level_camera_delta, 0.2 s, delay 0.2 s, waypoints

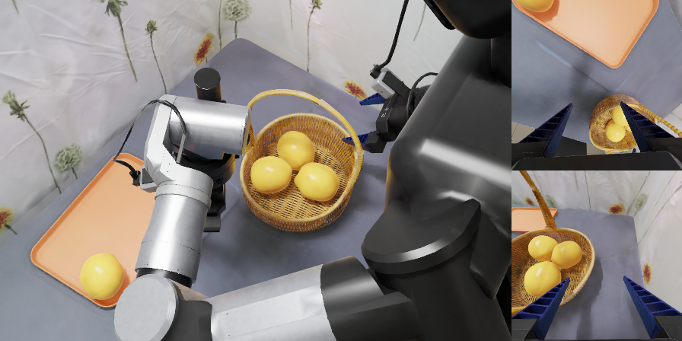R 207 865 675, -72 59 35, 43 -1 90, 103. L -75 834 468, -6 99 15, -3 -15 99, 95. Camera 968, 0 84 54, 100 0 0

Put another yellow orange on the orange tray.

L556499530500501500501
